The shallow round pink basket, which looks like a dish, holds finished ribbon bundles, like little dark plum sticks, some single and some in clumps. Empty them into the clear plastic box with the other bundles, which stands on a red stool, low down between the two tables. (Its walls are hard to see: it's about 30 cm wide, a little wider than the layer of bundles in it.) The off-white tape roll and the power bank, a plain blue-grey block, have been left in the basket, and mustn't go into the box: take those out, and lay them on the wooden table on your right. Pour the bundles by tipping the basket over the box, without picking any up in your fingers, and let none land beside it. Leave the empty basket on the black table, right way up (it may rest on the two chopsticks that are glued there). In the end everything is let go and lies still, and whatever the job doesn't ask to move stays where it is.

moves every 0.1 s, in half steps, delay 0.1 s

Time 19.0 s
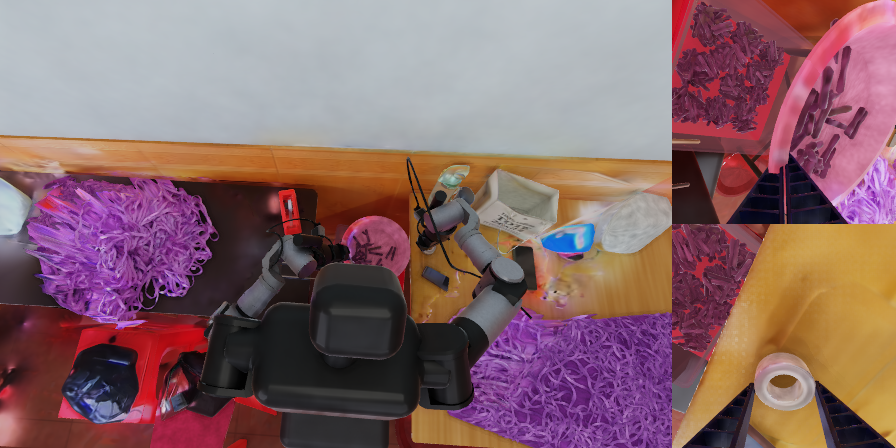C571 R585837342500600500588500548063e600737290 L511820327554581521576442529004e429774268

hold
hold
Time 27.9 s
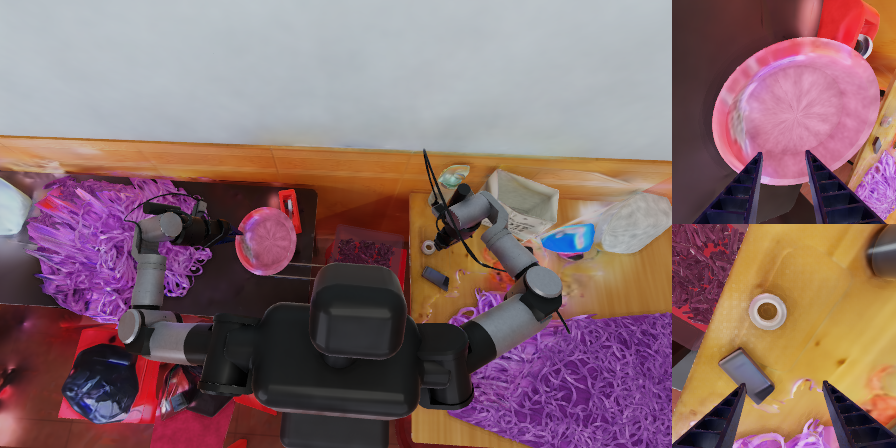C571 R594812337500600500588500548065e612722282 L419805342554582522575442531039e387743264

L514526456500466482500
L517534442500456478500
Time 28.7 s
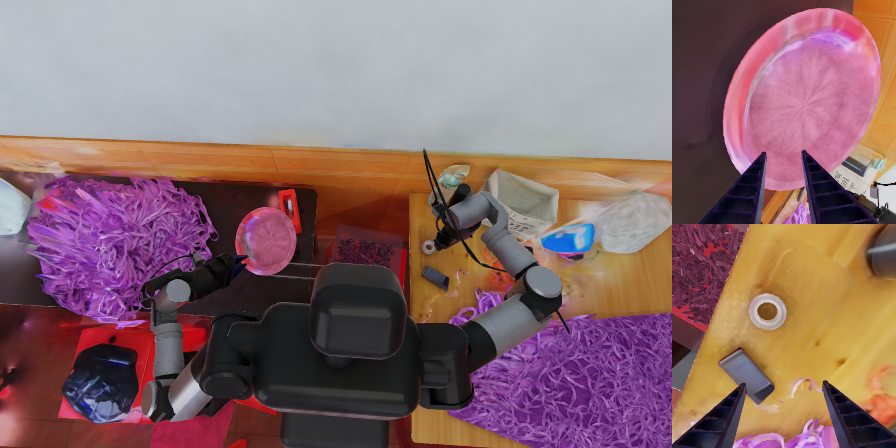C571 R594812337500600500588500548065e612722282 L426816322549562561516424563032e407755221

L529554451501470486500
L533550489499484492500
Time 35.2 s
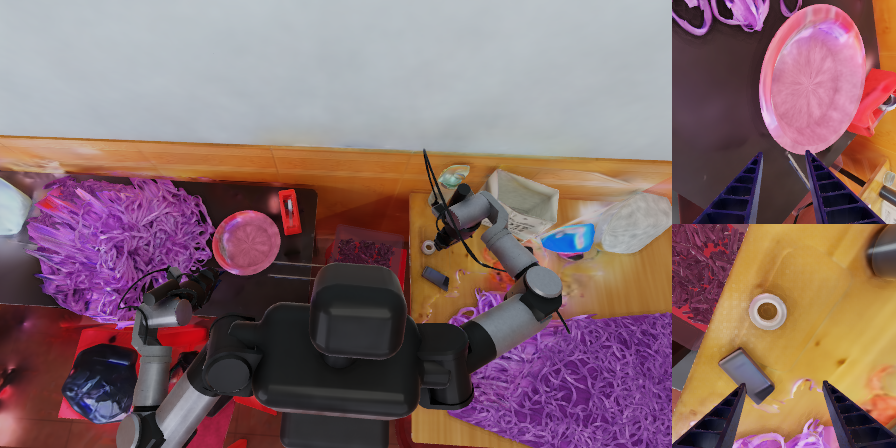C571 R594812337500600500588500548065e612722282 L408805310519582553544444570039e400736210

done
